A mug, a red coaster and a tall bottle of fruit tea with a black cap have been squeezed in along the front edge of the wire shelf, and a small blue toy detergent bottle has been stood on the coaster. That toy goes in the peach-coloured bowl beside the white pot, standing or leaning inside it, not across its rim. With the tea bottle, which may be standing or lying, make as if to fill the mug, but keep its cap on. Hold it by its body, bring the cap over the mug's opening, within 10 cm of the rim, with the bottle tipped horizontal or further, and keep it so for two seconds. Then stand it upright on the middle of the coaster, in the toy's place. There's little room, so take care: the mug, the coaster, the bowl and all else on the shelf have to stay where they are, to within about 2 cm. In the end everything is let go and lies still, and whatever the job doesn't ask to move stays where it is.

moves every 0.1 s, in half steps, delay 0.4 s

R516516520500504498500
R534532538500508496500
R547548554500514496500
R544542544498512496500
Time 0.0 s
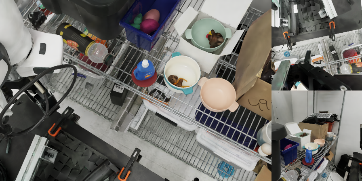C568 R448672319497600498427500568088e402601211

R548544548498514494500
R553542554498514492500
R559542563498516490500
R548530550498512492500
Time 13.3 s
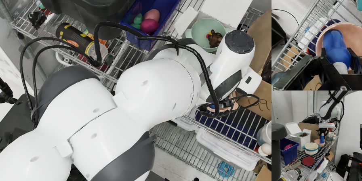C568 R569757351509600499484503599039e486628289

R504504540
R502500540
R502500538
R500500538
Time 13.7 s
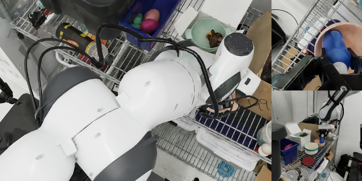C568 R569759352509600499484502599039e487630290

R500500534
R500502524
R502502510
hold
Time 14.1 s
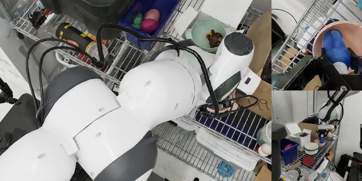C568 R570759354509600500484502599039e487631290

R502500496
R500498496
R498498496
R496498498
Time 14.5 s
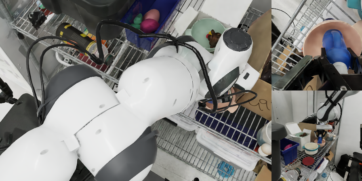C568 R569760357509600501484500599039e487632292

R496498496
R496498496
R496498496
R496498496
R496498498
R496498498500498502531
R496498498500498502531
R496498498500498502531
R496498500500500502523
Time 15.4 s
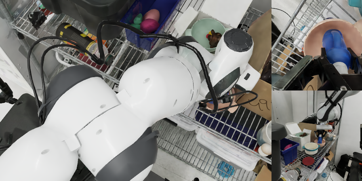C568 R570760357510600501484500599039e487632292

R494498500500500502513
R496496502
R496496502
R498496500
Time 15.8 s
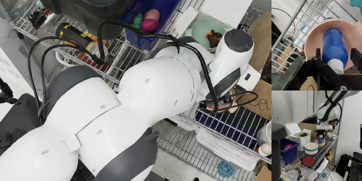C568 R570760357509600501484500599061e487632292

hold
hold
hold
hold
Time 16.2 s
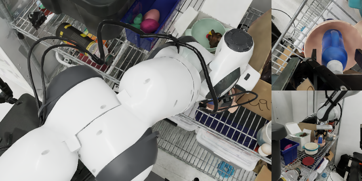C568 R570760357509600501484500599070e487632291

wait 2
R496464500
R492426498
R466408504506504500500
R438406507512508500500
R412442509516510502500
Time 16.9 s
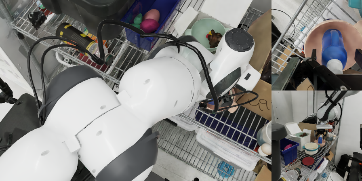C568 R570759357509600501484500599070e486630291

R400480509518514502500
R398510509520518502500
R428518503516516500500
R432520503516518500518
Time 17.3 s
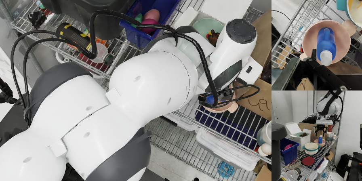C568 R566748359508600505485497599070e483624289

R432516509518520502518
R422516515520522502514
R440510511514518502505
R438510511514518502500
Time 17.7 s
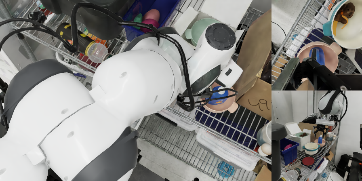C568 R552748361505599512490488599072e478617286

R434508513516520502500
R424510517518522504500
R442506511514518502500
R440506511514518504500
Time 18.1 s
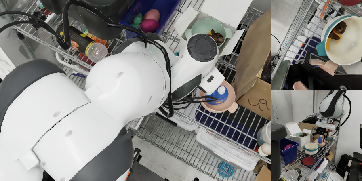C568 R541751364503598520496481598088e477614285

R436504513516520504500
R424506517518522506500
R444502511512518504500
R442500513512516504500
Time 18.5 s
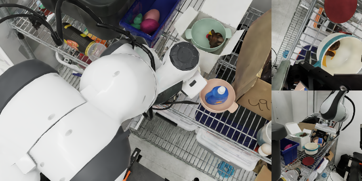C568 R529754366501596526502474596088e476613285

R438498517514518506500
R426498521516520508500
R446500515512518506500
R446500517512518506500
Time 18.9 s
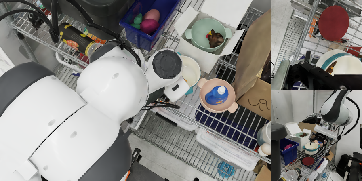C568 R518755368499594533509467594088e476612283

R442500521512520508500
R428500529516522510500
R448502526512518508500
R444502527512518510500
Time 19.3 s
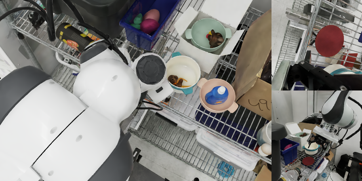C568 R507755371497592538515463592088e476612282

R442500529512520512500
R430496535514522514500
R448498530512520510500
R446496533512520510500
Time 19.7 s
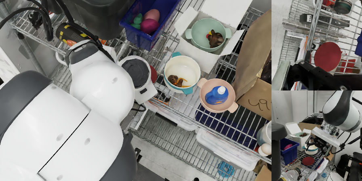C568 R496755373495590543521459589088e478612281

R442494537512522512500
R432490543514522514500
R450492536512520512500
R450494540510520512500
